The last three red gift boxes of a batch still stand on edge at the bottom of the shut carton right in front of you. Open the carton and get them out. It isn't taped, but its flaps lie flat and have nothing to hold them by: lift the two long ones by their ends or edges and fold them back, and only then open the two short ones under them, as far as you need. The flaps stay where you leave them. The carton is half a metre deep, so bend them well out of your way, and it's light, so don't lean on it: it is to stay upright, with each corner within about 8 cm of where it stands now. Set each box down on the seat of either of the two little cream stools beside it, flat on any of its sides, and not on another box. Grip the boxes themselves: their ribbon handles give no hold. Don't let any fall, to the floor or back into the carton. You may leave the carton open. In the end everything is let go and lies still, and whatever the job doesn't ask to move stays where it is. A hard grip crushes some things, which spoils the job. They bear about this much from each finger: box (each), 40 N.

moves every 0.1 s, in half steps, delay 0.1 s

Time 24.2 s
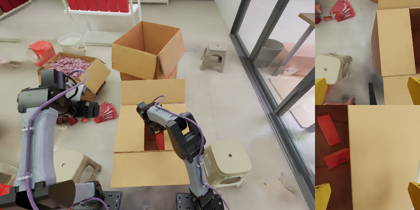C550 R517693365550583525585447504093 L427627349502586550600499498093

R545506500505500489500
R542496505507498495500
R534490506507496497500 L519522506497498503500
R525480508506494499500 L541542511494498507500
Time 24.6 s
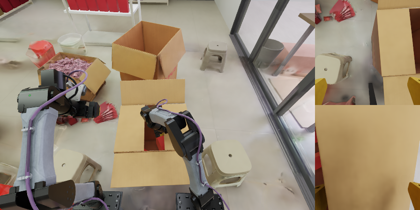C550 R525697364556580522581442503093 L427627349502587550600499498093

R516470510508494502500 L556560517493496511500
R510468508509494504500 L539544517497492512500
R511454507509494504500 L530538521503486513500
R511438505507494504500 L531538525505484513500
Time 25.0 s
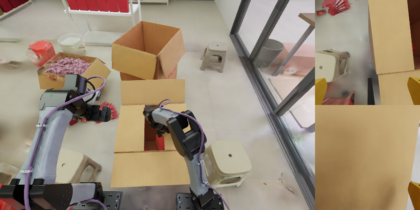C550 R527696365556579523581442503093 L437637350500590544600502495093

R514424503508494502500 L546554525501486515500
R514426501506496501500 L534542522501486513500
R524416501507494506500 L531546527501484515500
R534408502510492508500 L534554530499484514500
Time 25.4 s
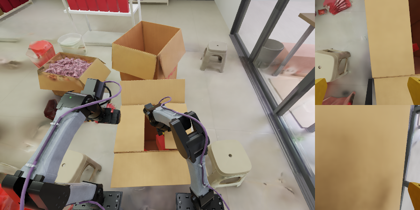C550 R527690365555580525582443503093 L445643352495590542600508496093

R543396501512490511500 L546566531496486516500
R540412497510492510500 L536556524497488514500
R547426492506492512500 L533554526499486514500
R550438489503490513500 L536556524498486516500
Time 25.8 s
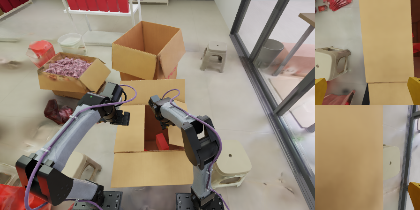C550 R533676367550581532585448499093 L453652355489592539599513497093

R556434486502488517500 L548566525496488518500
R543442489504488517500 L536558520496490516500
R543446491506486518500 L534558520496488516500
R544456494506484520500 L534556520498488516500
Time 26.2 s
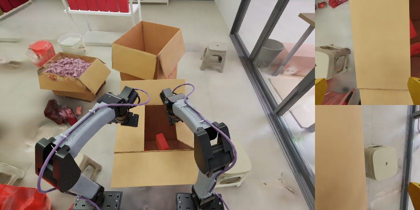C550 R543668367546583533588452498093 L461661357483592535598519498093

R555456494507484522500 L547566521498488518500
R541460499508484520500 L539550519499490514500
R542466503510484521500 L540544523501490515500
R544474506510482521500 L542538530503490515500
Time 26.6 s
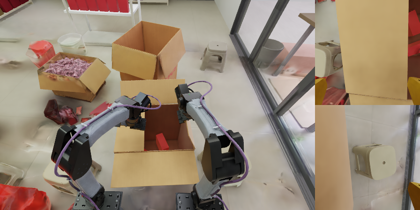C550 R554663365539586533591459499093 L468672358476593529597525499093

R560474507514484522500 L554546533502490517500
R547474509514484518500 L542540522501492515500
R543482510513482517500 L527542516502492519500
R544490514512480519500 L517538516501492523500
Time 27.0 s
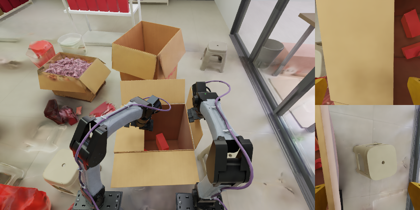C550 R565662364533589532594466498093 L477680362472592527596529500093

R558496515512482521500 L516546518500492527500
R544494516513484517500 L508538510499494524500
R536506522511482517500 L488538499497494532500
R537520529509482516500 L474534496498496536500
